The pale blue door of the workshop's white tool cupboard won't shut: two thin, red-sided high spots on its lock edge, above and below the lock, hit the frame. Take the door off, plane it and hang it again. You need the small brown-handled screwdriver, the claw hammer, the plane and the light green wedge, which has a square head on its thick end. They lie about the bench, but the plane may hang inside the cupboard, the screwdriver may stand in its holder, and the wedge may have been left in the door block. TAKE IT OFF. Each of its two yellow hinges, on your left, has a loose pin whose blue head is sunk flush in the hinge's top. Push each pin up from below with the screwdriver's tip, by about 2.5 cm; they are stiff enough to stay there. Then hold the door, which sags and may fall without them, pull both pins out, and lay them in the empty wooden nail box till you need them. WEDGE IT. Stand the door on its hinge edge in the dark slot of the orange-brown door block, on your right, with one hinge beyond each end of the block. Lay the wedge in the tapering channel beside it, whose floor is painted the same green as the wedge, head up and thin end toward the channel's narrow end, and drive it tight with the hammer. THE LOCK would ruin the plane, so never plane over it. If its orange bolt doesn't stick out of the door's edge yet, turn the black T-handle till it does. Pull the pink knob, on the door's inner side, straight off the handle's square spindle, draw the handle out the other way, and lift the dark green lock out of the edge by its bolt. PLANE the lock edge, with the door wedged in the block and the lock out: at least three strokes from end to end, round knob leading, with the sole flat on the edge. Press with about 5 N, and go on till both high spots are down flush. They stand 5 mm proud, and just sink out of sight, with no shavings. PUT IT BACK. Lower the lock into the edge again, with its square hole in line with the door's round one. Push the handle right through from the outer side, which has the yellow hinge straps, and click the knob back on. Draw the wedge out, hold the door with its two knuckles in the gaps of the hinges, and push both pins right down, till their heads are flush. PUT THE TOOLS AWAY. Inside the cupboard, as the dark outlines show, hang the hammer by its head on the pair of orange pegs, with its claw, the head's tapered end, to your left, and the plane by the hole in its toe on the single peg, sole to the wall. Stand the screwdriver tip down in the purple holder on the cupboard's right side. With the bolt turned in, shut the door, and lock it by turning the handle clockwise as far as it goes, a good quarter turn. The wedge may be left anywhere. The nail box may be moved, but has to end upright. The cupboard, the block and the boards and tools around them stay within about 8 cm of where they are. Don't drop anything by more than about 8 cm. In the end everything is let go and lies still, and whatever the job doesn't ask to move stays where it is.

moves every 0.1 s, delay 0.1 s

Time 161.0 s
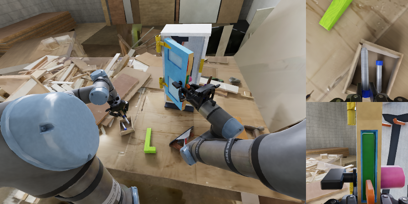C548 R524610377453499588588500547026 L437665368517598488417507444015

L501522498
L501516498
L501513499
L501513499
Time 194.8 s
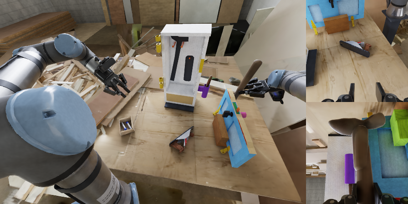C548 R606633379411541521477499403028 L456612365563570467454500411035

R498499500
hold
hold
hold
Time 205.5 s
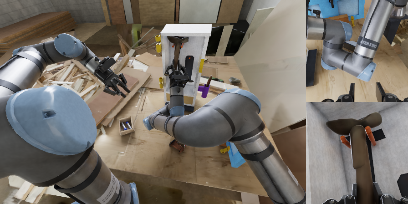C548 R523601421508455589598519501029 L456612365563570467454500411035

R503500510
R502503505
R501506503
R500509502
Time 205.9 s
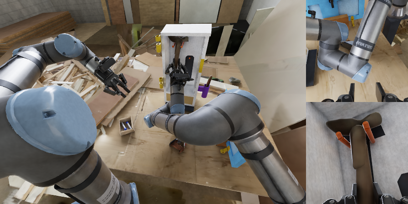C548 R524601424508455589598519501028 L456612365563570467454500411035

R500511501
R500508500
R500506500
R500503500501500500514
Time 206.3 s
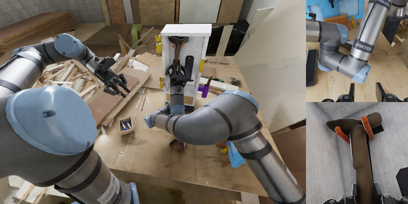C548 R524603424508455589598519501028 L456612365563570467454500411035

R500501500501500500514
R500501500501500500514
R500500500501500500514
R500500500500500500513
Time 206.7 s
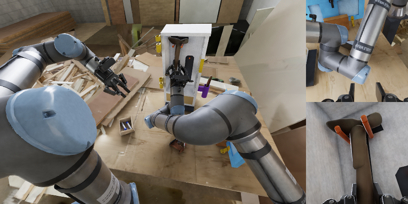C548 R524603424508454589598519501036 L456612365563570467454500411035

hold
hold
hold
R499501491
R498500481
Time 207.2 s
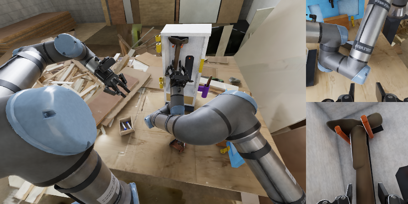C548 R524604424508454589598519501043 L456612365563570467454500411035

R497499463
R495497446
R502493435488499498500
R509489427477497496500
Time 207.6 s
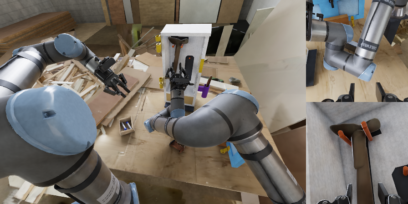C548 R524604417508455589598519501043 L456612365563570467454500411035

R521483427459495493500
R528479430448494491500
R528484443453495492500
R532486447452494491500
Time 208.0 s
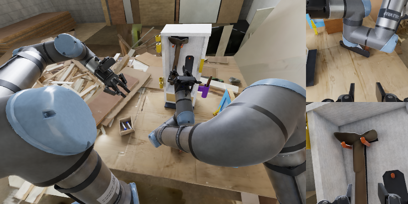C548 R527600402502481598599514500043 L456612365563570467454500411035

R530492455460495493500
R530490456458494492500
R529492460463495493500
R543489452460488490508
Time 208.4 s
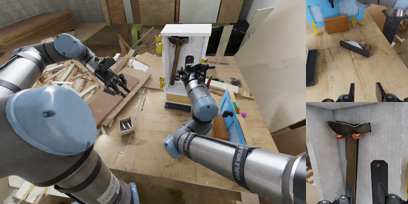C548 R533597391497518598600506501043 L456612365563570467454500411035

R558486442456481488508
R574486436460472487508
R586486432465464487508
R595487430472458488500 L510506496499490500505
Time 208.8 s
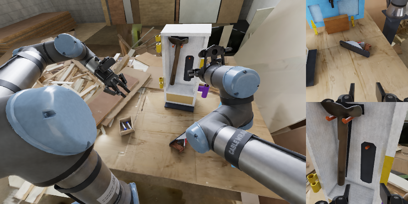C548 R546594381489550586599498514049 L456612365563570467454500411035

R598487431478453490500 L520511492499480500505
R600487433483451492500 L541521484497461501505
R600487435486449493500 L557530477496444501505
R597500436488447495500 L567536474495434501500
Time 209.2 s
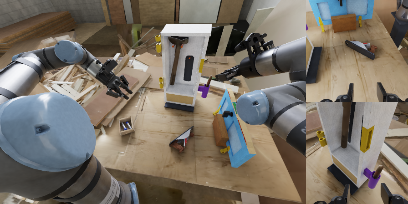C548 R569593365467570563586495550050 L460614363567571477468499405039

R572502451492460497500 L557530476496444500500
R570514451492458497500 L557530476496445499500
R550513465495469499500 L548524479497454498500
R541531467496468499500 L549525479497453499500
